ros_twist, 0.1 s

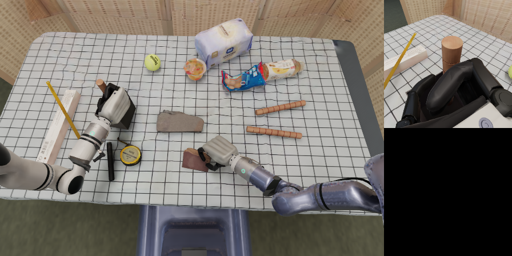R 294 -36 7, -33 51 -80, 83 56 2, 10, tips -5 96 111, -20 107 139, -22 77 84, -37 81 73, -51 82 59. L 497 301 128, 63 56 -53, 67 -74 1, 44, tips -2 87 128, 16 126 148, 16 79 82, 31 83 70, 47 86 60. Camera 142 7 739, 36 1 -93, 1 -100 -1

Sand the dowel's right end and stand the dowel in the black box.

right_twist: {linear: {x: 0.000, y: 0.000, z: 0.000}, angular: {x: 0.00, y: 0.00, z: 0.00}}
right_gripper: {position: 0.011}
right_thumb: {thumb_x: 0.000, thumb_y: 0.000, thumb_z: 0.000}
right_index: {index_x: 0.000, index_y: 0.000, index_z: 0.000}
right_middle: {middle_x: 0.000, middle_y: 0.000, middle_z: 0.000}
right_ring: {ring_x: 0.000, ring_y: 0.000, ring_z: 0.000}
right_little: {little_x: 0.000, little_y: 0.000, little_z: 0.000}
left_twist: {linear: {x: -0.087, y: -0.066, z: 0.041}, angular: {x: 0.05, y: 0.00, z: 0.02}}
left_gripper: {position: 0.050}
left_thumb: {thumb_x: 0.000, thumb_y: 0.000, thumb_z: 0.000}
left_index: {index_x: 0.000, index_y: 0.000, index_z: 0.000}
left_middle: {middle_x: 0.000, middle_y: 0.000, middle_z: 0.000}
left_ring: {ring_x: 0.000, ring_y: 0.000, ring_z: 0.000}
left_little: {little_x: 0.000, little_y: 0.000, little_z: 0.000}
